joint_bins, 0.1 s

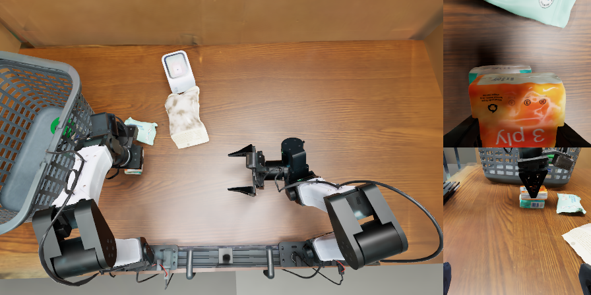R joints 16 94 22 40 -68 -31, 232 -16 113, 4 98 -19, 100 -4 0, 97. L joints 12 92 54 -43 4 13, 295 292 56, 17 -3 -99, -2 -100 2, 44. Camera 52 18 902, 31 -1 -95, -2 -100 0

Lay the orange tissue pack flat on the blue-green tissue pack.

128 128 128 128 128 128 251 128 128 128 127 128 129 110
